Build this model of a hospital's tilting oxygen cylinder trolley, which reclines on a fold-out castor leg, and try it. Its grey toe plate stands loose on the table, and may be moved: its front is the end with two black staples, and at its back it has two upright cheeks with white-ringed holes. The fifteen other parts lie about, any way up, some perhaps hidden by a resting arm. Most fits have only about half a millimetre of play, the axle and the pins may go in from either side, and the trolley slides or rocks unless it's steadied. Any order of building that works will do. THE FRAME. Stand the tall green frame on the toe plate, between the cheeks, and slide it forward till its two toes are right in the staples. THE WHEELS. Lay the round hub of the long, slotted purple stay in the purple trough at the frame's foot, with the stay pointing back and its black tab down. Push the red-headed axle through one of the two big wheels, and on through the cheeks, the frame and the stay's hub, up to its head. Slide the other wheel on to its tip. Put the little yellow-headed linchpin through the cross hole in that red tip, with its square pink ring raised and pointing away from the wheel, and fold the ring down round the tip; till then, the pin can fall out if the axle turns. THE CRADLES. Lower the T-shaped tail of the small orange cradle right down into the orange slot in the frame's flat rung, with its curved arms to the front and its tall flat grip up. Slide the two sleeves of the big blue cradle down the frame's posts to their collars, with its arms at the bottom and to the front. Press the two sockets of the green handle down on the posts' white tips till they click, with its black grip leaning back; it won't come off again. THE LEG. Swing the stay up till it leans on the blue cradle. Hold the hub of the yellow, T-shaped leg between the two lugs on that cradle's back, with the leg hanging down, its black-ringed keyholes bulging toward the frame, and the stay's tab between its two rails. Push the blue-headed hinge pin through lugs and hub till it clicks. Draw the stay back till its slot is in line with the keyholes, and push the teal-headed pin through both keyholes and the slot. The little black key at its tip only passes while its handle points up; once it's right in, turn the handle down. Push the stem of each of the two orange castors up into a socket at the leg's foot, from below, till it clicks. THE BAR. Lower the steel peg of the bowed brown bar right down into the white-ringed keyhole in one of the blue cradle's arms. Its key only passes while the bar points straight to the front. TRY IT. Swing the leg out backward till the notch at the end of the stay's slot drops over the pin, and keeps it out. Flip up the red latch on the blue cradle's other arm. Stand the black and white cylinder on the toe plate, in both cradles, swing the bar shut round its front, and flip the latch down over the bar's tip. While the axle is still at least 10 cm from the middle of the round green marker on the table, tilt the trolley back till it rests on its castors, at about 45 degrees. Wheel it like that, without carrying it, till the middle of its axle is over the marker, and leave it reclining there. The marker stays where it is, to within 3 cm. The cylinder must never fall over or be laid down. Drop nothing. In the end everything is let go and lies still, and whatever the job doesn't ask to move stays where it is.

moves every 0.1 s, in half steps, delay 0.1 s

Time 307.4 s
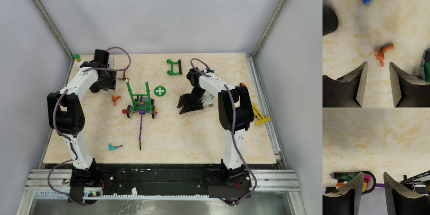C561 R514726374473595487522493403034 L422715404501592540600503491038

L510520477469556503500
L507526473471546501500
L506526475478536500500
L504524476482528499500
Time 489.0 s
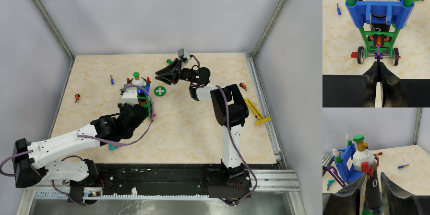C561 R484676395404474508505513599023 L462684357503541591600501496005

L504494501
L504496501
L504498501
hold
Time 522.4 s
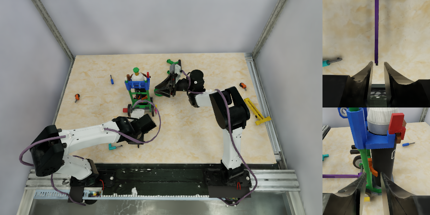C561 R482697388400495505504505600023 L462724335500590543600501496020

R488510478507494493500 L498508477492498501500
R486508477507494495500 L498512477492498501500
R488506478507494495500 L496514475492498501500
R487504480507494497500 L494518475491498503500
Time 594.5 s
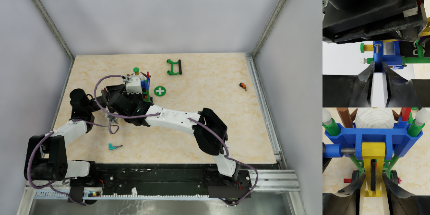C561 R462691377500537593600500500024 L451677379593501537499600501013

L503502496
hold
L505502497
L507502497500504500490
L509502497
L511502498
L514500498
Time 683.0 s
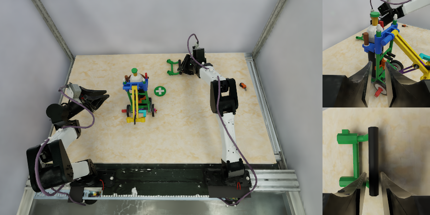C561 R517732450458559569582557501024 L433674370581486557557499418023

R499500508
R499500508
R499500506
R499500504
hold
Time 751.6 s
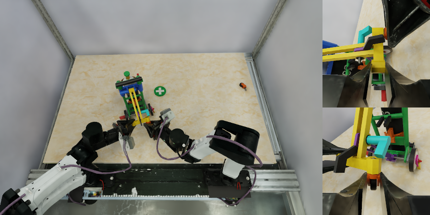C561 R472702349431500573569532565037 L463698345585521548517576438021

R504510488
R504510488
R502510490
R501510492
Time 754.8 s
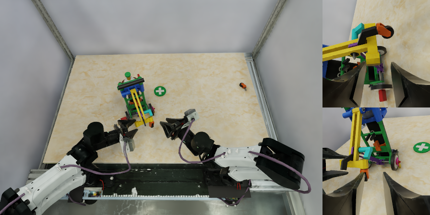C561 R497691347438492578571536560030 L464700343586524544513575435044

R577576525487500467500 L498486510507496495500
R551576509487494469500 L498486510507496495500
R548572506487492469500 L498486510507496497500
R551572509487494471500 L499486508507496497500
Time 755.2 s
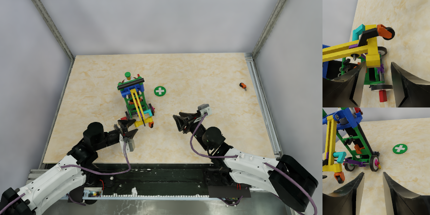C561 R508693353443495582577533555030 L464699343586523545514575436044

R566570517487496471500 L497492508
R551564511488496476500 L497496506
R544562505486492475500 L497498504
R546564506486492475500
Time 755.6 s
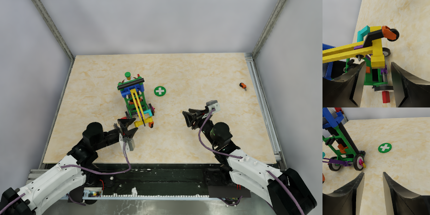C561 R519695359448499585581529550030 L464698344586521546515577437044

R562562514486494475500
R547552508487496480500
R539548507487492482500 L493500493
R539546509487490484500 L488498488498502502500
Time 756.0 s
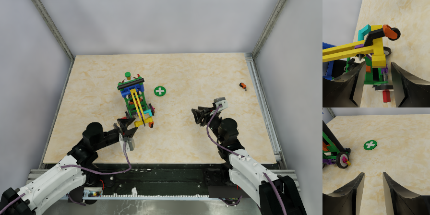C561 R529699363451504587585525547030 L464698344586521547516577438044

R559544522488496484500 L483500481
R546532518490496486500 L487506484495504503500
R536518518496492487500 L487510480493506505500
R539506523500490488500 L485516479491506507500
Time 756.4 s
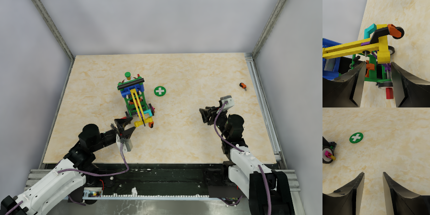C561 R539705367456512589588524541030 L461696343585518549518578440044

R559510532500496488500 L482510477491506505500
R547510524500496490500 L487506480493506503500
R539506523502492488500 L489506478493508503500
R542504525502492488500 L488506478493508503500
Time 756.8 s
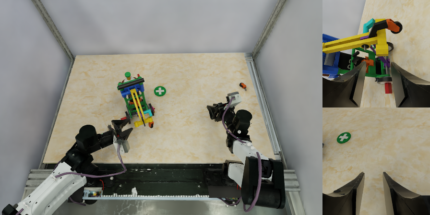C561 R550706372459515590590521537030 L458696342585520549517578439044

R559506536500496486500 L484500475493508503500
R546506526500498490500 L489498478493508503500
R543508523500496490500 L499502480493508503500
R546510526500496490500 L505496483496508501500
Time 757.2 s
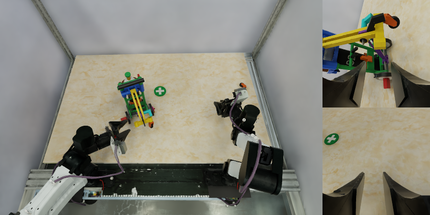C561 R559707378463516591592518534030 L455697341585521549517577439044

R563516535498500488500 L504490487498508500500
R548512526498500489500 L504488488498506500500
R545512524498498489500 L506488489498508500500
R548512526498498489500 L503486492
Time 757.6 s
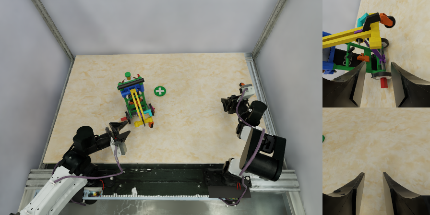C561 R569708383467518593594514530030 L456698340585522547515576437044

R565518535496500489500 L503484494
R551520525495500493500 L502492498
R547520524495498493500
R547520524495498493500
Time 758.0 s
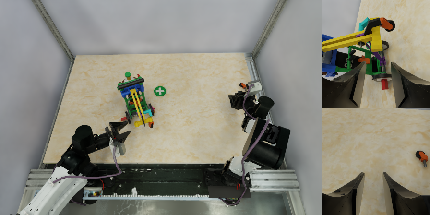C561 R580709389472519594596510526030 L456696339586522545514576437044

R563520533495500491500
R549520522495500493500
R547522522493500493500
R547526524491500494500
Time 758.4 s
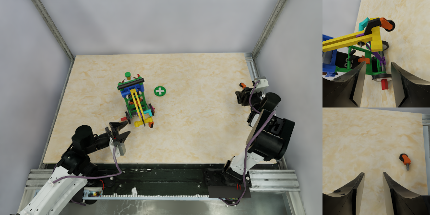C561 R590709394477519595597506523030 L456696339586522545514576437044

R563530533491502494500
R549530522488502496500
R542540517488502498500
R530542515488500498500
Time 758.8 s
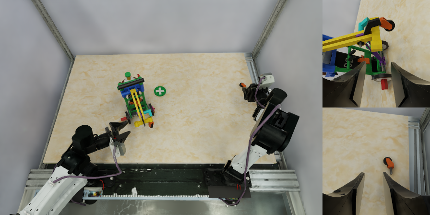C561 R600710400481519596598502519030 L456696339586522545514576437044

R535542520488502498500
R532540517488502498500
R523532510490502498500
R517534507490500500500
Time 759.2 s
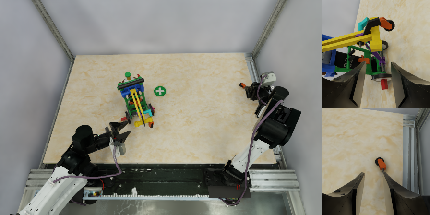C561 R604713404482521596598500518030 L456697339586522545514576436044

R511538506490500500500
R511538506490500500500
R510536504492500501500
R509530506492500501500
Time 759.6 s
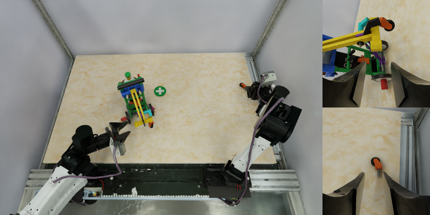C561 R606716406482522596598500518030 L456697339586522545514576436044

R511528506494502499500
R511526508494502499500
R508522503
R504518501
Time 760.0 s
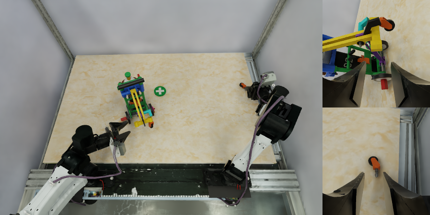C561 R607718407483523596599500517030 L456697339586522545514576437044

R502512498
R500512498
R500512498
R500512498
R500512498
R498514498
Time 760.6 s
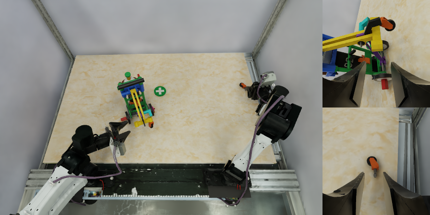C561 R608718407484523596599499517030 L456696339586522546514576437044

R499514496494498501500
R497512495
R496508497
hold
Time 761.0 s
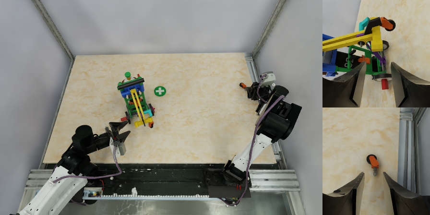C561 R608720407483525595598500517030 L456696339586522546514576437044

hold
hold
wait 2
R496514510
R495532517498500498500
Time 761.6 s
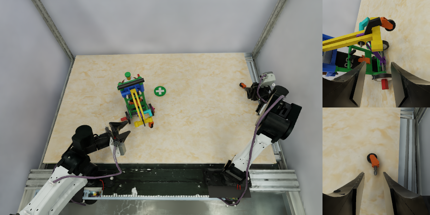C561 R608720407483526595598500517030 L456696339586522546514576437044

R496544526
R500540526
R497524528505500495500
R497510528507500493500
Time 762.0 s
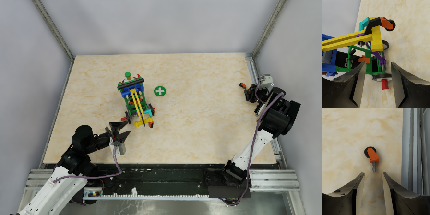C561 R608730409483530594599503517030 L456696339586522546514576437044

R498502526507500493500
R496500524507500493500
R495500519507500495500
R495502517507500495500
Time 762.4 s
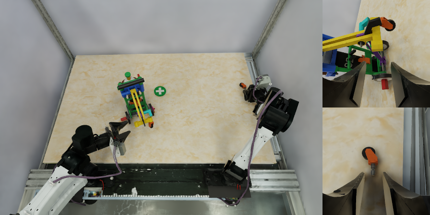C561 R608732411483529594599502517030 L456696339586522546514576437044

R495504517507500495500
R495502519507500495500
R493500515
R492500511
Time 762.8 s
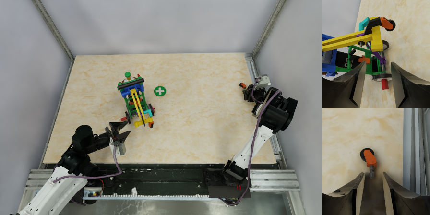C561 R609733412484527595599500517030 L456696339586522546514576437044

R491500507
R491500507
R491500507
R491500505
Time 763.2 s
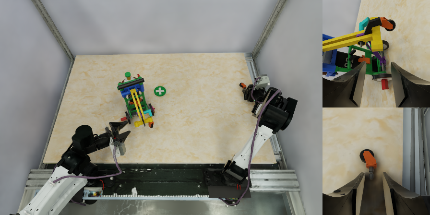C561 R608733413484527595599499517030 L456696339586522546514576437044

R493500505
R496500501
hold
hold
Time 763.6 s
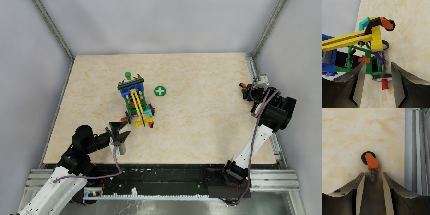C561 R608733414484527595599498517030 L456696339586522546514576437044

hold
R498502498500500502470
R498502498500500502470
R498502498498500502481
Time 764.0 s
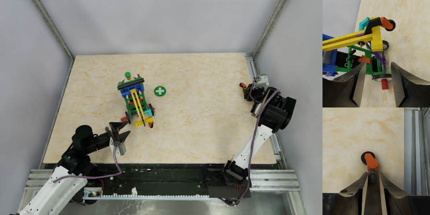C561 R608733414484526595599498517013 L456696339586522546514576437044

R498502498498500502494
R498502498498500502494
R498502498498500502494
R498488498
R498474500500500500494
R498462500
R498448500
R498436500
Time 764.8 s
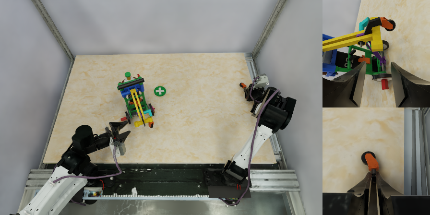C561 R608733413484527595599499517007 L456696339586522546514576437044

R500424502
R501434504
R501450504
R501464504
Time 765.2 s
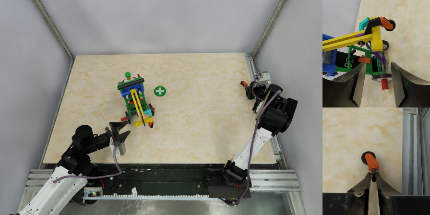C561 R607727413484528595599500517007 L456696339586522546514576437044

R501468504
R503466507
R503464507505500497494
R503464507507500497494
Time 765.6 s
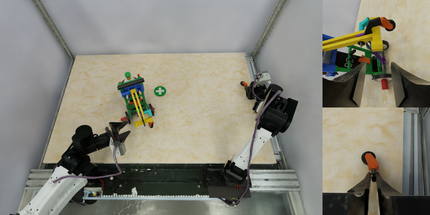C561 R607727412484529594599500517007 L456696339586522546514576437044

R505468507507500497494
R503478507
R503490507
R501498504
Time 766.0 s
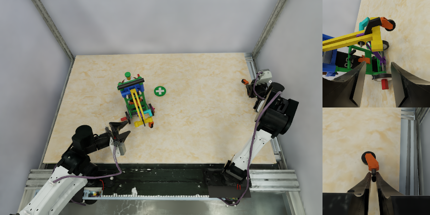C561 R607723413484527595599499517007 L456696339586522546514576437044

hold
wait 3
R481494493496494499494
R462486486494490501494
R437476475488484500494
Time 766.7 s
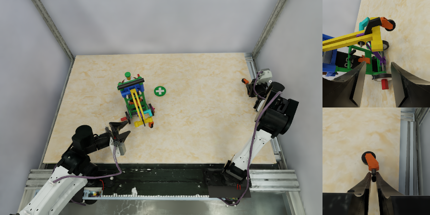C561 R606723413483527595598500518007 L456696339586522546514576437044

R419470464486480500494
R429486462486482500494
R425500453482480501494
R422514446475478504494
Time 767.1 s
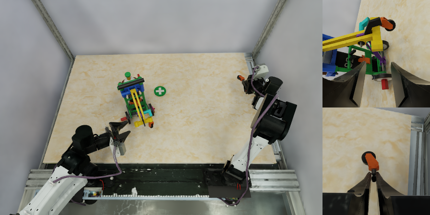C561 R597713412477528593597497525007 L456696339586522546514576437044

R415516441473476504494
R405504439473474504494
R405500439475474504494
R407506438473474504494
